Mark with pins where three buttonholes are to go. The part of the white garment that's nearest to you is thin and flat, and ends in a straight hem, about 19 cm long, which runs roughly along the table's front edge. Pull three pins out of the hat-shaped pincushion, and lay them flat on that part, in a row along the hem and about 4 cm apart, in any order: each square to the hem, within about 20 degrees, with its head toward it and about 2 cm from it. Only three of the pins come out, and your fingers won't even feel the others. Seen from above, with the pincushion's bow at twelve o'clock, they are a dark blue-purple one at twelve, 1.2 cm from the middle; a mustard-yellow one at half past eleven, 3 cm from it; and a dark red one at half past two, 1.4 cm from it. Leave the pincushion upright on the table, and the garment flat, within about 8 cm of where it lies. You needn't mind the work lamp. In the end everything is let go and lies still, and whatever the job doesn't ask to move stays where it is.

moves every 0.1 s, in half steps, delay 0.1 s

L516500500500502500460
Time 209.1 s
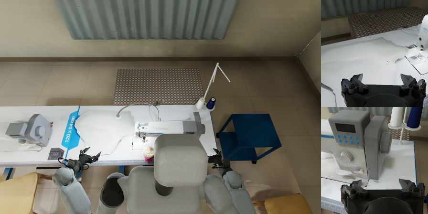C559 R591816349476561575596503529090e608741203 L394812345523562575595503468090e425787224

L534500498502504500460
L555504497502506498460
L565506496500506498460e516480468
L569506497500504500468e515476462
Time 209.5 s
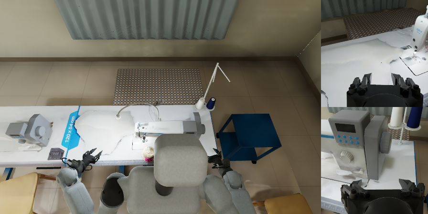C559 R591816349476561575596503529090e608741203 L402812345525561575594503466041e429787221

L572508491500506500481
L572508491502506498494
L568510493502506500500
L570512493502506500500e520478470
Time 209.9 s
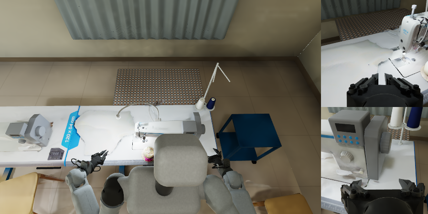C559 R591816349476561575596503529090e608741203 L416814344528560575593503463017e434784215

L570510493502506498500e512472467
L572514489500506498500
L570514491500506498500
L570512491502506498500e508472473
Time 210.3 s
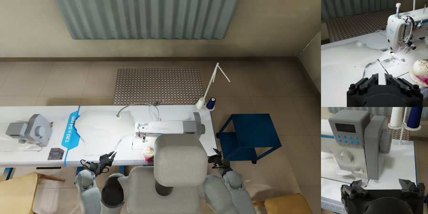C559 R591816349476561575596503529090e608741203 L429817342531559574591503460017e438780210

L568514493e498464469
L572518489500506500500
L572516489500508498500
L570516491502506498500e490472481
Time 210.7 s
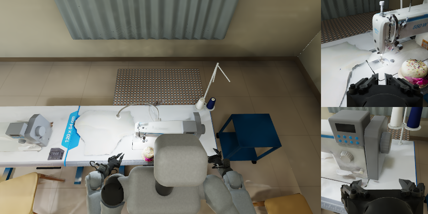C559 R591816349476561575596503529090e608741203 L443820340533559574590503457017e440775205

L566516492502506498500e476468481
L572520489500508498500
L568520493
L567518495501504496500e478484495
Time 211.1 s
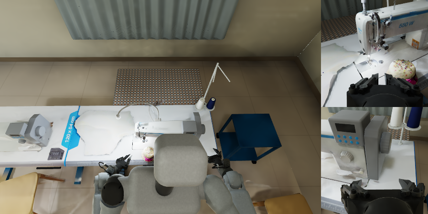C559 R591816349476561575596503529090e608741203 L456824339536558573588504453017e439770202

L565518496501506496500e462486499
L559524494500508500500
L555522495502506498500
L550518501502506498500e477504509
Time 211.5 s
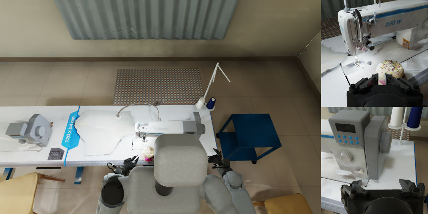C559 R591816349476561575596503529090e608741203 L467828339539557572587503451017e436769202

L546520502e468506514
L542518501500506498500
L538518501500506498500
L529518506502506500500
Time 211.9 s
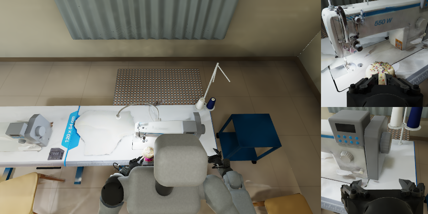C559 R591816349476561575596503529090e608741203 L477832339542556571585503447017e432771204

L528516506e480512517
L514510504e476506513
L514508502500504498500
L513510506
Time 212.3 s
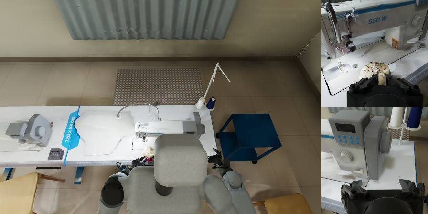C559 R591816349476561575596503529090e608741203 L481835340544555571584503445017e429773207

L513510506500504498500
L509506505
L507506505502504500500
L510506503
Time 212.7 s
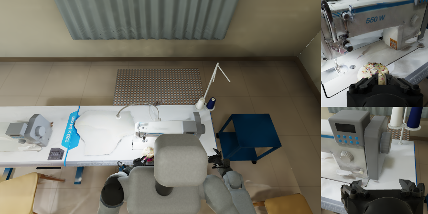C559 R591816349476561575596503529090e608741203 L483836341546554570583503444017e429775209

L508506503
L505506505500504498500e484506512
L505508507502506498500e482508516
L501506504
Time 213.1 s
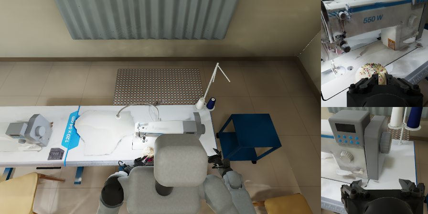C559 R591816349476561575596503529090e608741203 L485837342548553569581503442017e427776210

hold
hold
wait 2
L504506503
L505510507
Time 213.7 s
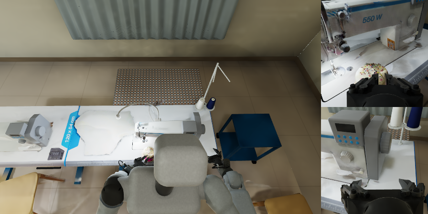C559 R591816349476561575596503529090e608741203 L485838342549553569580503441017e426777211

L503508506
L503506506
L503508506
L503508506
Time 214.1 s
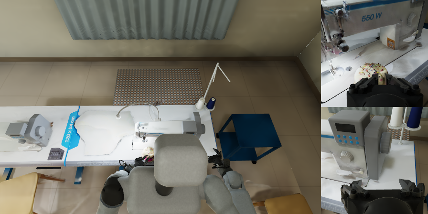C559 R591816349476561575596503529090e608741203 L486839343549553569580503440017e427778213

L503508506
L503508506
L503508506
L501506504
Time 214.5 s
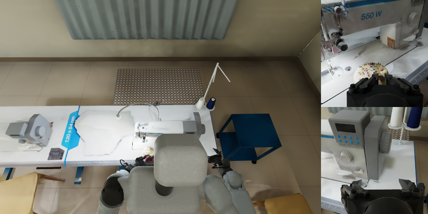C559 R591816349476561575596503529090e608741203 L487841344549553569580503440017e427780214

hold
hold
hold
hold
L500500500500498500484
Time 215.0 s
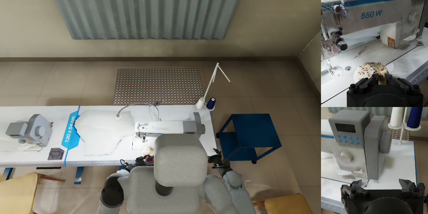C559 R591816349476561575596503529090e608741203 L487842345549553569580503440017e428780214

L500500500500498500484
L500500498498500500493
hold
hold
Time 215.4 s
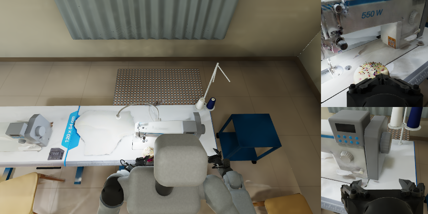C559 R591816349476561575596503529090e608741203 L487842345549553569581503441002e428780214

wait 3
L500492500
L500486500
L500476500
L500470500
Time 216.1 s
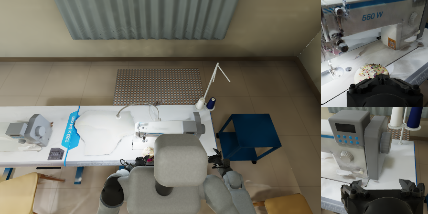C559 R591816349476561575596503529090e608741203 L487840345549553569581503441002e428780214

L500464500
L498464500
L490470497
L484478496
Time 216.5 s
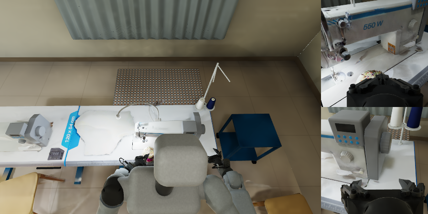C559 R591816349476561575596503529090e608741203 L486833345549553569581503441002e427779213

L488490496
L496498499
hold
hold
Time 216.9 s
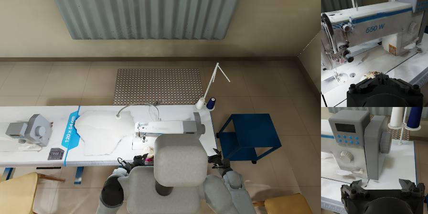C559 R591816349476561575596503529090e608741203 L484831345549553569581503441002e425777212

L484500498501506506500
L466498496504512513500
L446498499508520519500
L436502498507524523500
L427504505509524527500
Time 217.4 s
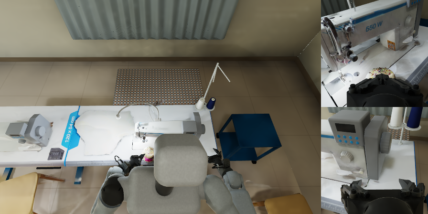C559 R591816349476561575596503529090e608741203 L477830344551556565572513432002e416774215

L431506503509524525500
L431508503509524525500
L429512505507524527500
L429512507507524525500
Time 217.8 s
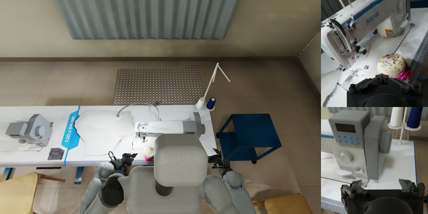C559 R591816349476561575596503529090e608741203 L462831345552561559555530422002e403768221

L429510507507524525500
L427514506507524525500
L429512507509524525500e467478524
L427514506507524525500e471478522
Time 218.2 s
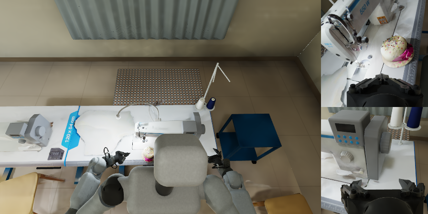C559 R591816349476561575596503529090e608741203 L448832347551567554532543416002e393762227

L430512507507524525500
L428512511509524525500
L430514507507524525500
L427516506507524525500
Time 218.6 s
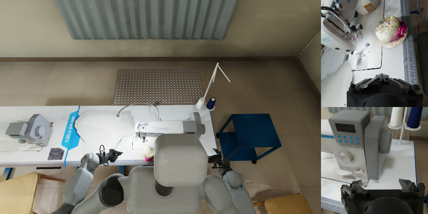C559 R591816349476561575596503529090e608741203 L434834349548573549507552415002e387757232

L429514507507524525500
L429516507507522525500
L430514509507524525500
L430514509507524525500
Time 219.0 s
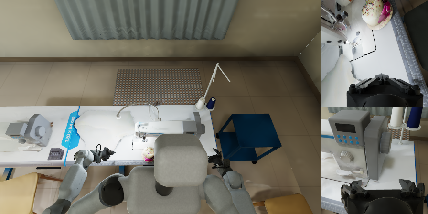C559 R591816349476561575596503529090e608741203 L419836351542579544482555419002e382752236

L430514509509524523500
L432516507507524523500
L430516507507522525500
L430514509507524523500
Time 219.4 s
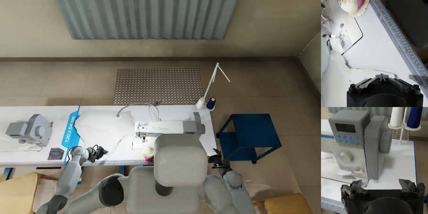C559 R591816349476561575596503529090e608741203 L406838353535584542457554428002e379749240

L432516507507524523500e481466522
L432516509509522525500e477456523
L437520502507524525500
L441520500505524523500
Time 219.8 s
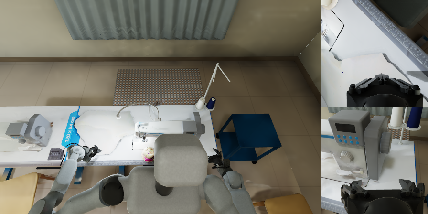C559 R591816349476561575596503529090e608741203 L394840356528586542438550440002e376743244

L445518501505524523500e483462524
L451518502507524523500e482454526
L454518500507524525500
L458520497505524525500
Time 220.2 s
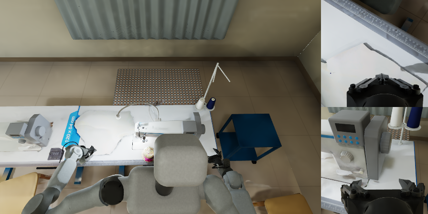C559 R591816349476561575596503529090e608741203 L382843358519588543418538458002e373736248

L464518499505524523500e491472519
L470518498507524523500e491470519
L472516496505524523500
L487512494502514512500
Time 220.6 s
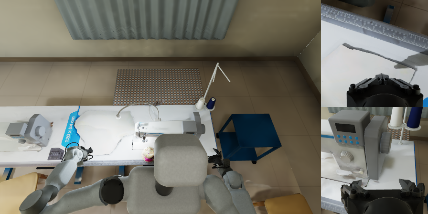C559 R591816349476561575596503529090e608741203 L375846359511589545406524476002e371732251

L488510498504514513500
L486514496504518517500
L491514493502514512500
L495512495503510510500
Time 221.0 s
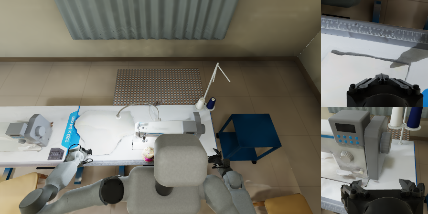C559 R591816349476561575596503529090e608741203 L372848359506588547402514488002e371731252

L495514495501510508500
L497512496501510508500
L495508495501506506500
L497512494501506506500
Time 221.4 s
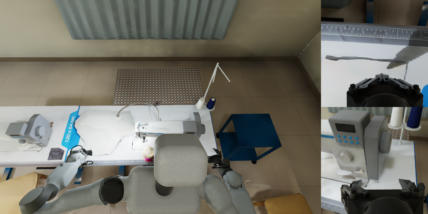C559 R591816349476561575596503529090e608741203 L371849359504587548400507495002e370730254

L498512498501506506500
L499510494
L499506496
L499504496
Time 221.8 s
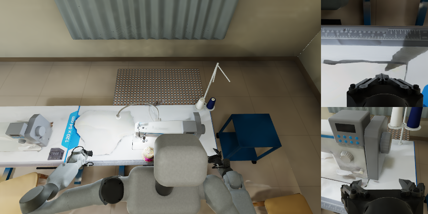C559 R591816349476561575596503529090e608741203 L372851359503587549400505498002e370729255

L498502498
hold
L498502498
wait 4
L501500496
L501500492
L501500496
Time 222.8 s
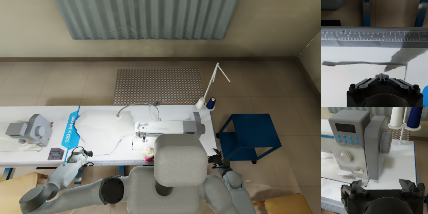C559 R591816349476561575596503529090e608741203 L371851358503587549400504498002e370729255

hold
hold
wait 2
L502498500500500500515
L502498500500500500515
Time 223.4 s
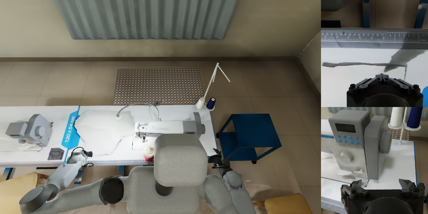C559 R591816349476561575596503529090e608741203 L371851357503587549400504498003e370729254

L502492500501496496511
L502486498499492494500
L514472498496486485500
L524460499495480479500
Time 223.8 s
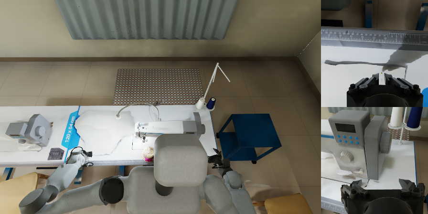C559 R591816349476561575596503529090e608741203 L372850356504588547401508493015e371730251

L538456501495476479500
L551458499495476479500
L563462496495478477500
L561468494495478477500e501488494
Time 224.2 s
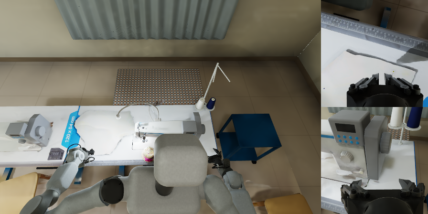C559 R591816349476561575596503529090e608741203 L380842355510589544406523475015e373733245

L565474494495478477500e496480503
L564480490493478479500
L566482490491478477500
L566482492493478477500
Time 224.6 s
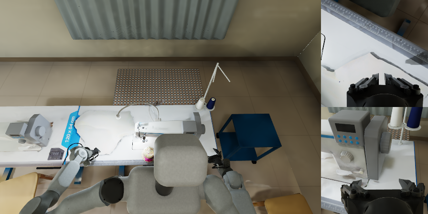C559 R591816349476561575596503529090e608741203 L392838353518589542418537457015e373732244

L563484494495478477500
L566486490493478477500e498494502
L566488490493478477500e497492504
L568490491493478479500
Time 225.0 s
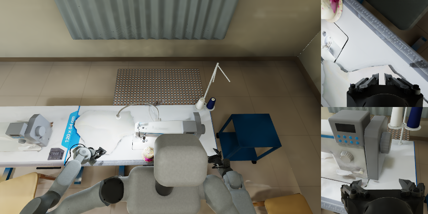C559 R591816349476561575596503529090e608741203 L404835351526587541433547443015e373732244

L566492488491478479500
L570492489493478477500
L568492491493478477500
L570494489491478477500
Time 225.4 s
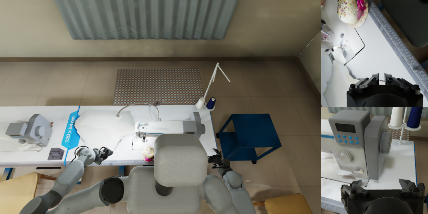C559 R591816349476561575596503529090e608741203 L418834349534584542456554428015e373732244

L568494491493478477500
L570494491493478477500
L568496491493478477500
L570496491493478477500
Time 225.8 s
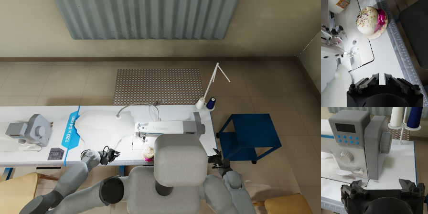C559 R591816349476561575596503529090e608741203 L432833347540580544479555419015e373733245

L570498491493478477500
L572496491493478475500e499512510
L570498491491478475500e498514512
L570500493493478477500
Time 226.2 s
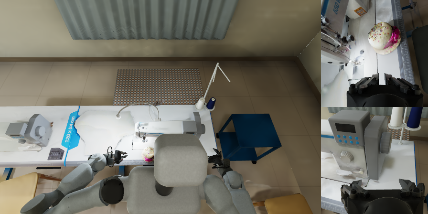C559 R591816349476561575596503529090e608741203 L446833346546575548504552415015e372734248

L567500495493478477500
L568500491491478477500
L563502494493478477500
L561502496493478475500
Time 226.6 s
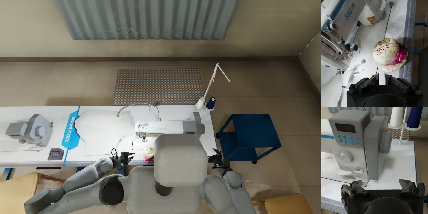C559 R591816349476561575596503529090e608741203 L459834345549570553528545415015e372738251

L555504497491478475500
L550502501493476475500
L544502504493476477500e543570451
L540506501493476477500
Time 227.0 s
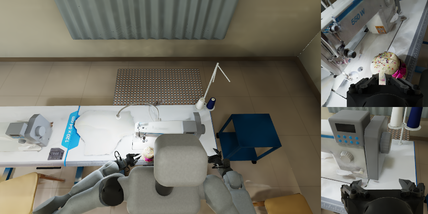C559 R591816349476561575596503529090e608741203 L470835344551564558549533420015e378750245

L536504505493476475500
L530508504491476477500
L516504504496486487500
L514504504496488487500
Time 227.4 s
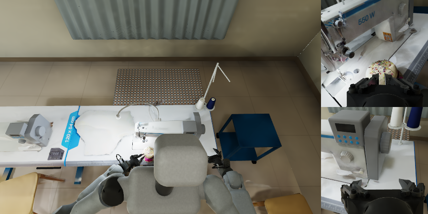C559 R591816349476561575596503529090e608741203 L477836344551559563566520428015e386761236

L513504506496484483500
L514504504496484485500
L510506501495488489500
L510506503497490490500
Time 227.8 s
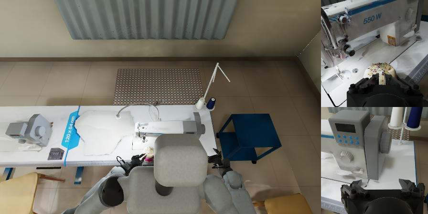C559 R591816349476561575596503529090e608741203 L480837345550556566575511435015e391766232

L509506505497490490500
L508504503497492494500
L505502505499494494500
L505504505499494494500
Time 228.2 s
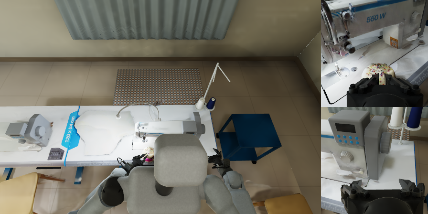C559 R591816349476561575596503529090e608741203 L482838345549554568579505439015e395768230

L503504504
hold
hold
hold
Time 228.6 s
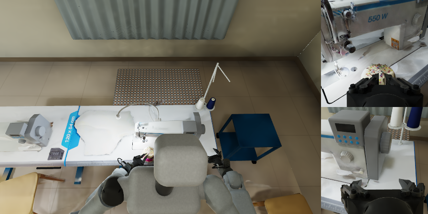C559 R591816349476561575596503529090e608741203 L482839346548554569581503441015e396770230

hold
L503504504
L505508507
L503506504
L503506504
L505508507
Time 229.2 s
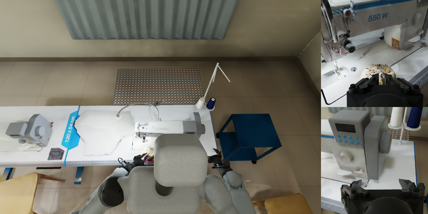C559 R591816349476561575596503529090e608741203 L483840347548554569581503441015e397771230

L505508505
L505506505
L505506505
L505508505
